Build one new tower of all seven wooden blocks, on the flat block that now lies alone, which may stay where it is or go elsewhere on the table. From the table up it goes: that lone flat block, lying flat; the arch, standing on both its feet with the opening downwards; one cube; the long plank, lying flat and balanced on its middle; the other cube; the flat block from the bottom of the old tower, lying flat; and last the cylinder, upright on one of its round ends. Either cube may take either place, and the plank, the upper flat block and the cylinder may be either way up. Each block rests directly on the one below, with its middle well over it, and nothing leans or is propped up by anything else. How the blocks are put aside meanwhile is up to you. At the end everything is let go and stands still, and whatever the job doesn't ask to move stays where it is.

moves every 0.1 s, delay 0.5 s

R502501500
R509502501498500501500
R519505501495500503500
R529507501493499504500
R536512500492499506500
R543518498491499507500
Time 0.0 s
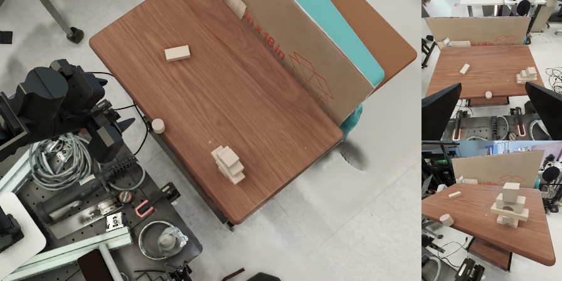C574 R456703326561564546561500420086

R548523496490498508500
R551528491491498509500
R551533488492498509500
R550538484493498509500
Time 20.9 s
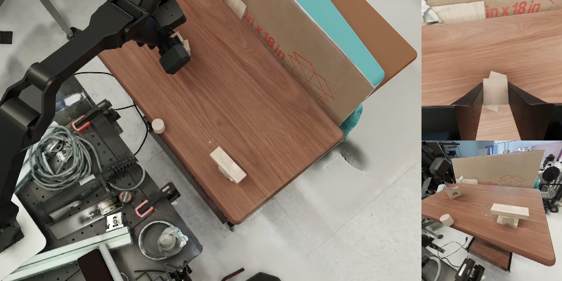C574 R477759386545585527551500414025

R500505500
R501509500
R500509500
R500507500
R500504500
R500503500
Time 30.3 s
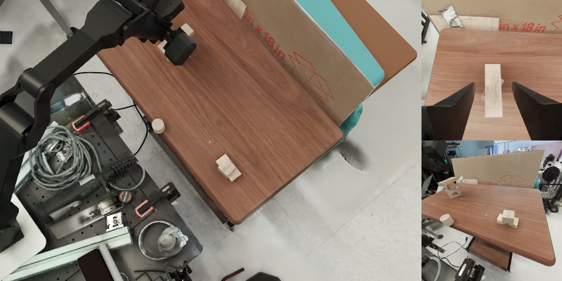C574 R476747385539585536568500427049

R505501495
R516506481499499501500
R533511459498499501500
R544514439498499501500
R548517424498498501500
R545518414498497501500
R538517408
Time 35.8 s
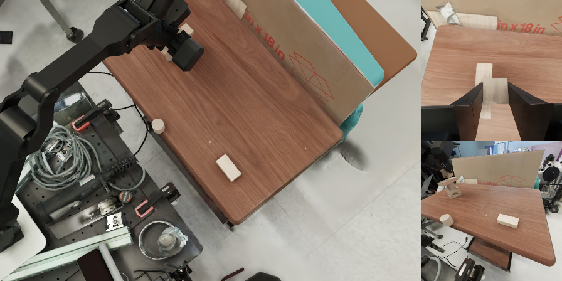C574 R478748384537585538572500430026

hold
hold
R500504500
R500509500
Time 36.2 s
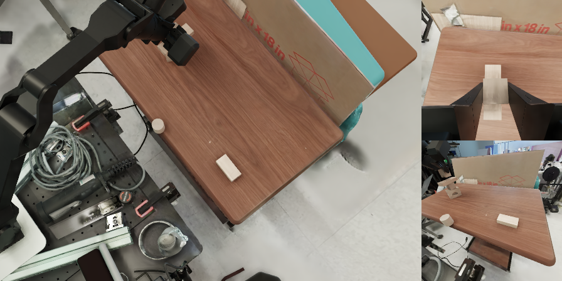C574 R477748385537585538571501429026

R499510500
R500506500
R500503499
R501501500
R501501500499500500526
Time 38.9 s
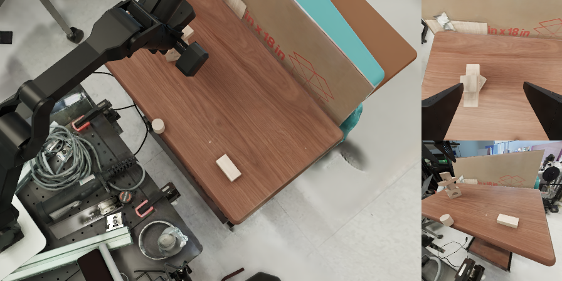C574 R484740373538585537570501428080

R518534421501503497500
R508528432501503497500
R503520448501502498500
R500511468
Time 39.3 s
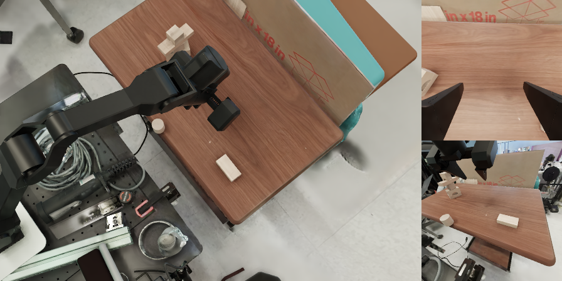C574 R502754347540584536565501424080

R500504488
hold
hold
hold
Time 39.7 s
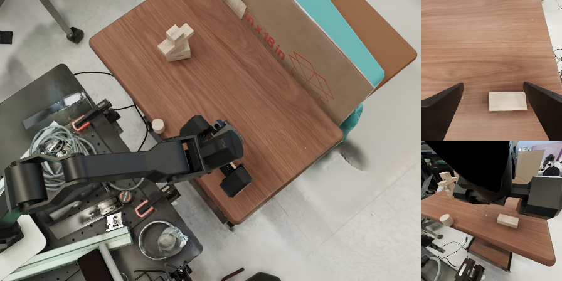C574 R508767317544583535562501421080

hold
hold
hold
hold
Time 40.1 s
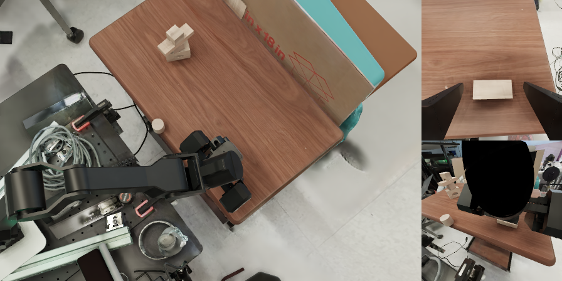C574 R508769312544582536562501421080

hold
R500505500
R500511501
R499515500
R499515500
R500510500500499500470
R499506500500499500470
R499503500500500500484
R499502500500500500495
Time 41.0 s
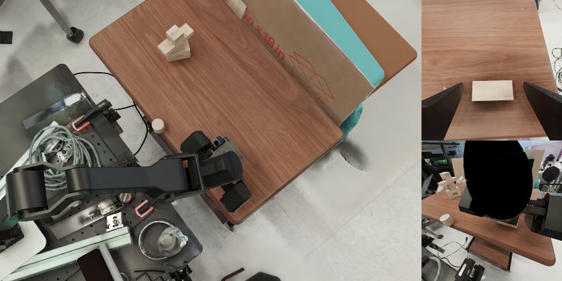C574 R509771312545582536562501421080

R499494499500500501495
R499486499499500501495
R493475516500499500505
R486470531500498500500
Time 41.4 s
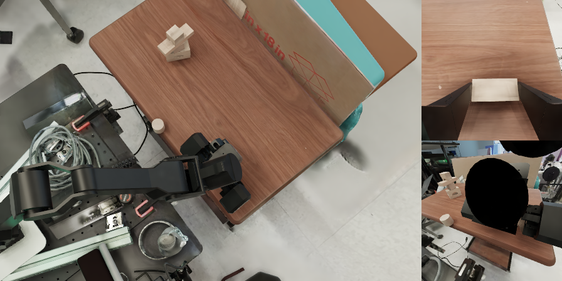C574 R509774312545582537562501422056

R482469541500497500500
R482468540500497500500
R482469539500497500500
R482469540500497500500
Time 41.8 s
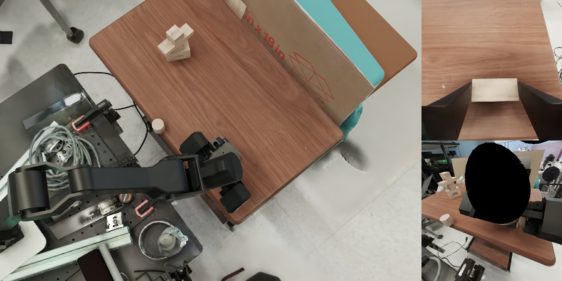C574 R508769313545582536563500422056

R482469541501497500500
R482469541501496500500
R490482523
R497494507
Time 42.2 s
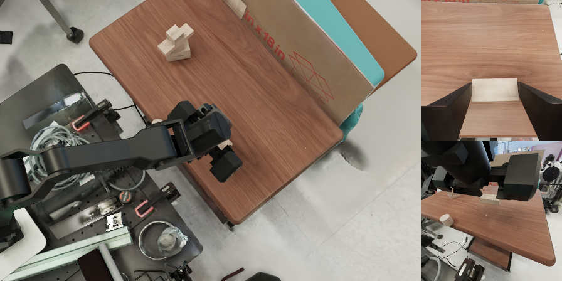C574 R501756330543582538566500425056

R501501498
hold
hold
hold
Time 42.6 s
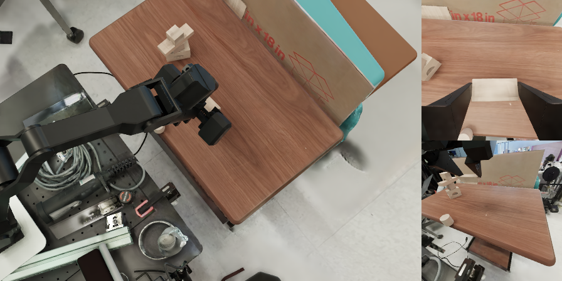C574 R494746344541582541570501428056

hold
R497499510
R492496534500497500500
R483492563500495500500
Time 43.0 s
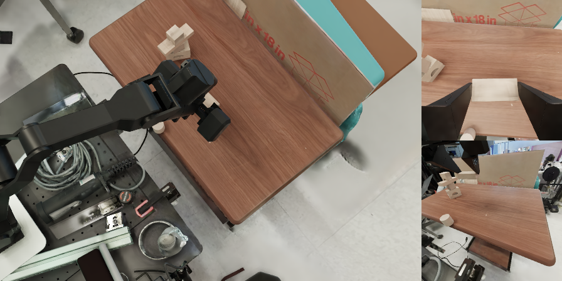C574 R494745344541582541569501428056

R472490581500493501500
R463490584500493501500
R462492572501494500500
R472495546501496500500
R489499518
R500500502
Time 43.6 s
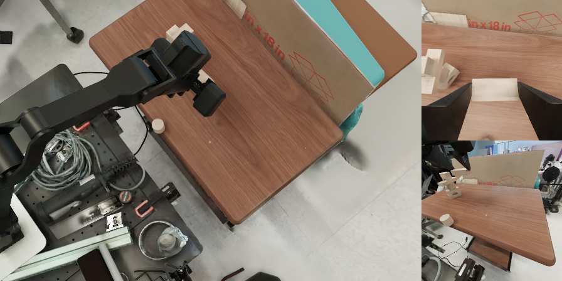C574 R489744361539582542573500432056

hold
hold
hold
hold
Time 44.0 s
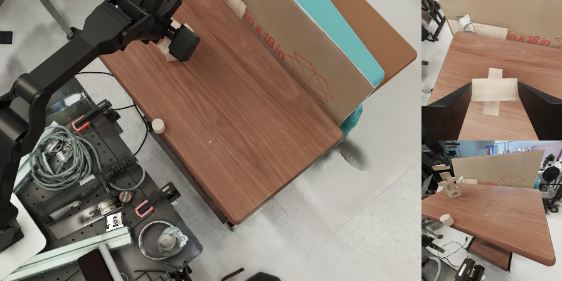C574 R476742385535582546578501438056

R500504501
R500509501
R500509500
R500506499
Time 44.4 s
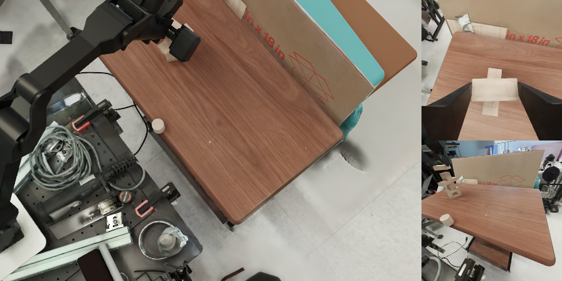C574 R476742385535582545578501437056

R500503500
R501502500
R500501499500500500526
R500500499500501500526
R499500500500501500516
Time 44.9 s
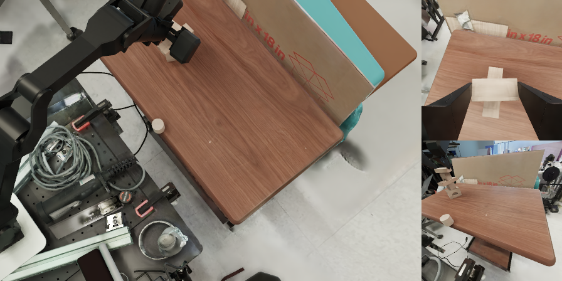C574 R476744385535582545578501438056

hold
R500488499
R500478499
R496470483
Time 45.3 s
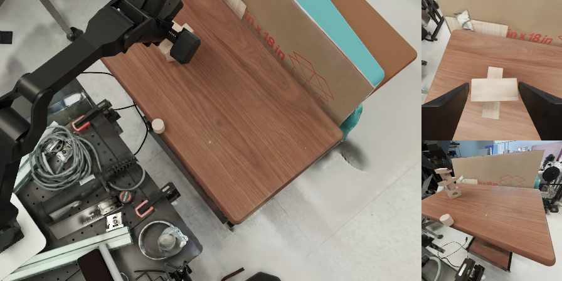C574 R476745385535582545578501437084

R492472466500500499500
R495484474
R499495491
R499501501
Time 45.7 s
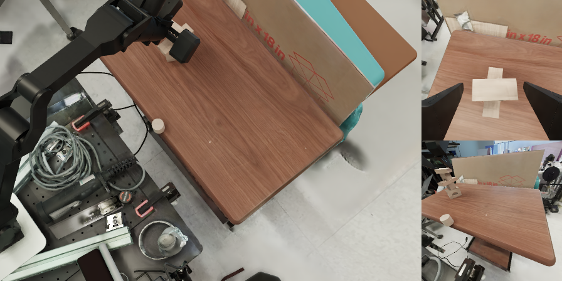C574 R476741385536582545578501437080

hold
hold
hold
hold
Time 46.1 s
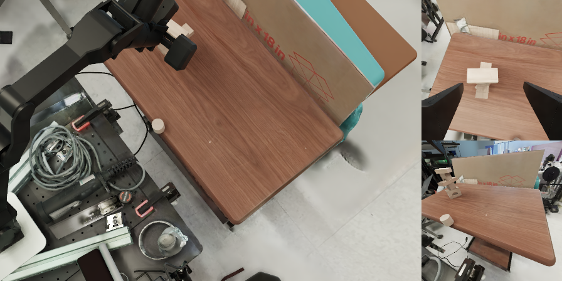C574 R475733376537581545578500437080

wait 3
R500502499
R502506495
R504511489
R505516483501500500500
R504520478
R503525473
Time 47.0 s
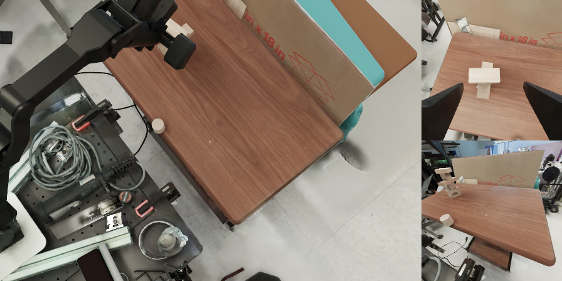C574 R475734377537581545578500437080

R500527469501499499500
R497529465
R494530463501500498500
R491529463
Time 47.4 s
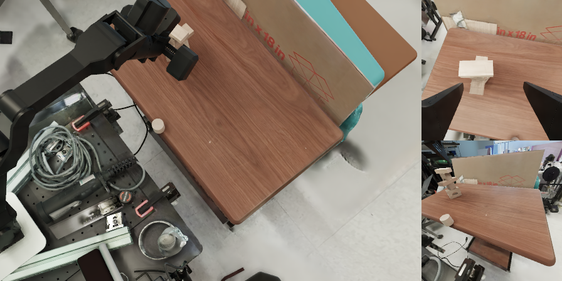C574 R476738372537581546577501437080

R488529464501500498500
R485526467
R485522470
R486518475501500499500
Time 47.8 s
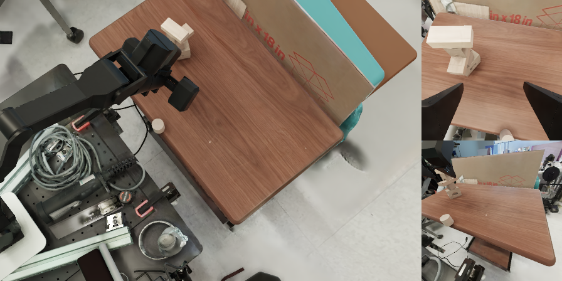C574 R476749358537580547578501437080

R489513481
R493508489
R498502496
hold
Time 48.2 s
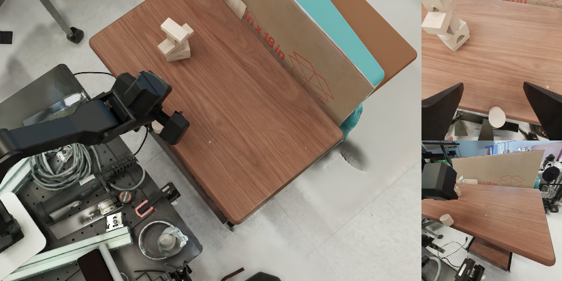C574 R471760344539579548577500437080

hold
hold
hold
R499505500500500499469
